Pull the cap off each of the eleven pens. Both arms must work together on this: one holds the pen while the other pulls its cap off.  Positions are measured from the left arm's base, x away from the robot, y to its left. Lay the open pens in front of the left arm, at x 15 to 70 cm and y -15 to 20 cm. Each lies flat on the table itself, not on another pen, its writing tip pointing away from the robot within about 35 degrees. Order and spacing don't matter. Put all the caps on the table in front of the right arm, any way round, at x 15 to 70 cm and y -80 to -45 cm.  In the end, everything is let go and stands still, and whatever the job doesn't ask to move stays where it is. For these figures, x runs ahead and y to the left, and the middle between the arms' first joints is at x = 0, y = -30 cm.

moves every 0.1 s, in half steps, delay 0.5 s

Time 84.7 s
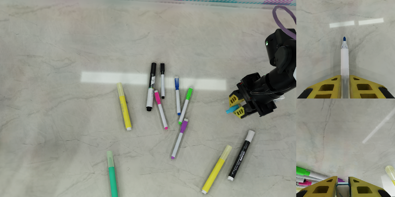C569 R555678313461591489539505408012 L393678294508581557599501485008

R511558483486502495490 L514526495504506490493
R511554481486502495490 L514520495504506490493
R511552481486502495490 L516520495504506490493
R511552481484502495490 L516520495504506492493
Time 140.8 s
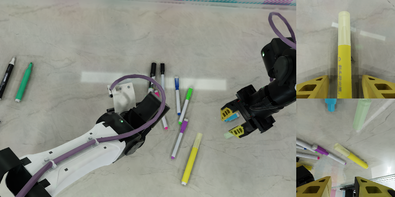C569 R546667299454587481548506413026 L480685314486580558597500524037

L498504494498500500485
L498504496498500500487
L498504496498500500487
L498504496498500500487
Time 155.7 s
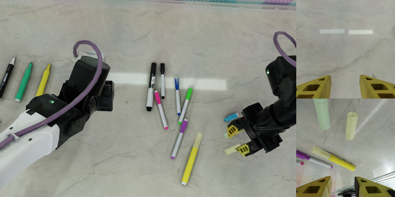C569 R550668289460589481544501410026 L467665323507580560600495495032

R500504502 L552504465499472512500
R500504502 L550510461499474512500
R502504502 L546514462499474514500
R502504502 L538522462501476514500
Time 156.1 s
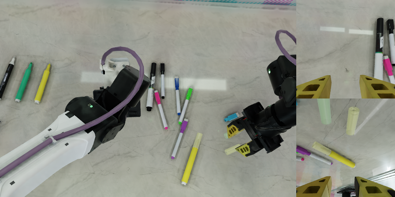C569 R550667289459589481545502411026 L482666319503580559600495503032

R500504502 L528524469501478516500
R502504502 L515524473501480516500
R502504502 L501522480503482516500
L491522482503484516500
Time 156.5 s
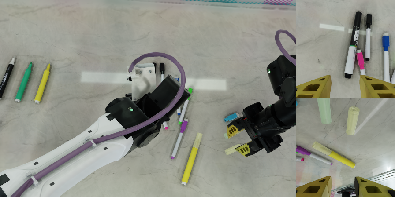C569 R550667289459589481545502411026 L496667315499581559599493510032

L487520485503486516500
L487516487503488514500
L487512487505492514500
L485506489505492514500
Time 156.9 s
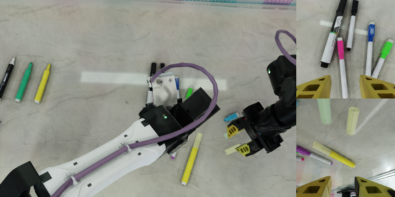C569 R550667289459589481545502411026 L506671312496582558598493517032

L485508489505494516500
L486514491505494516500
L486514491505494516500
L486508491505494514500
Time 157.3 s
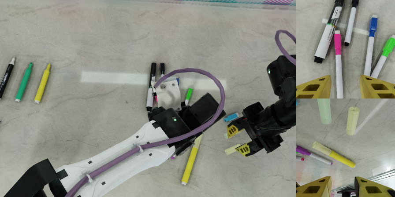C569 R550667289459589481545502411026 L508675311493582557598493521032

L486500493505494512500
L486494495507496512500
L486492495507496512500
L484494495507496514500
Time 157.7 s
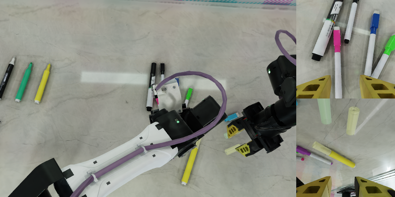C569 R550667289459589481545502411026 L509677310492582557597494522032

L484494493505496514500
L486494495505498512500
L486498497502498510500
L488502497500498508500
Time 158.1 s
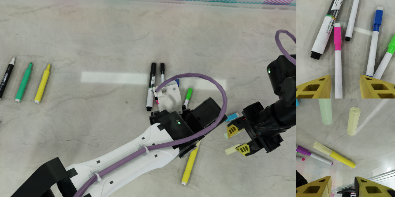C569 R550667289459589482545502411026 L509679310491582556597494523032

L490502498
L496502498
hold
hold
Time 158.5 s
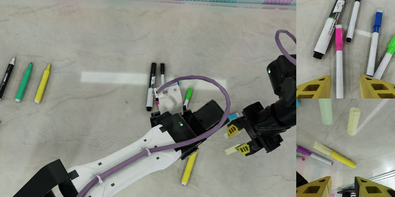C569 R550667289459589482545502411026 L508678309489581558597496524032

hold
hold
hold
L502514500
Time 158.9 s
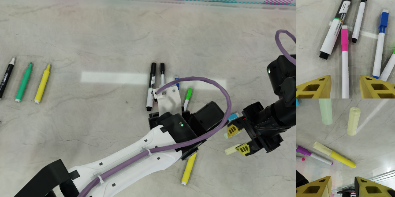C569 R550667289459589482545502411026 L506678309485580558597500525032

L502524498
L502524498
L502526498
L500526498
L502530498
L500534498
L500530498
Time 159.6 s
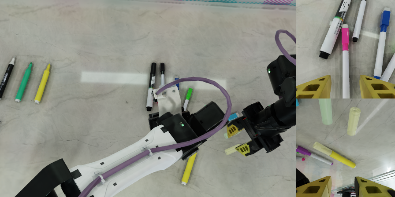C569 R550667289459589481545502411026 L506679309485580558597501525032

L500530496
L502528498
L502526498
L502522498
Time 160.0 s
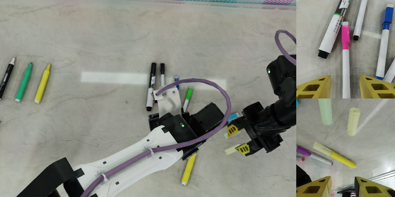C569 R550667289459589481545502411026 L506681309484580557597501525032

L500518498
L500516498
L500516496
L500510498
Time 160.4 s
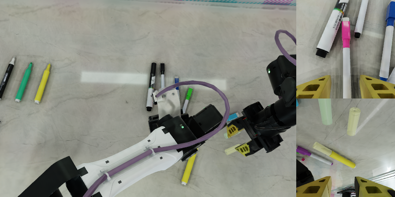C569 R550667289459589481545502411026 L506683309484580557597501525032

L504504500
L502504498
L500504498
L498504496
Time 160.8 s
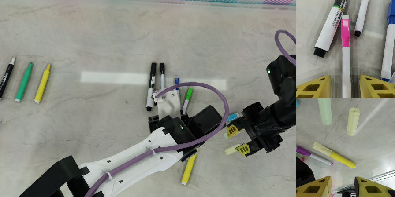C569 R550667289459589481545502411026 L506684309484580557597501525032

L498504496
L498504496498500498468
L498504496496500498468
L498502494496500500488
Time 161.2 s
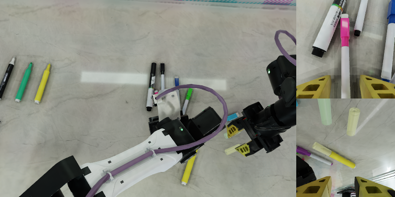C569 R550667289459589481545502411026 L506685309485580559597500525032

L496502492494500500493
L496502492494500500493
L496502494494500500493
R486498503502496504510 L496488492
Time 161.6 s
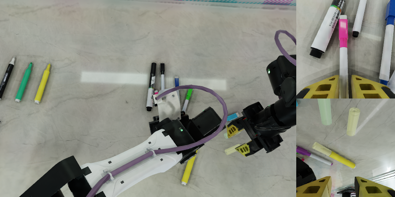C569 R550667289459589481545502411026 L507685309485579560597499525010

R472498505502492506510 L496472492
R450496510503484514506 L496444490
R429494516505476520500 L493418484496502500493
R415484524509472528500 L484398469496514508493
R411476528514470533500 L482378459501526516493
R409472528514468537500 L477378447505538522493
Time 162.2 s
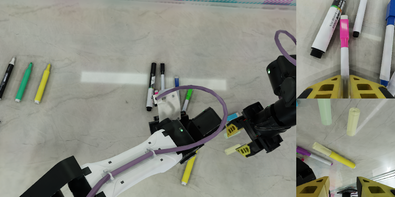C569 R549667289459589481545502411033 L507685309485579560597499525008

R409474526514466539500 L467396440505544530493
R409474523512464539500 L457420438508546536493
R409472517510462540500 L453434442510546538493
R409470513508462540500 L455438446512546535493
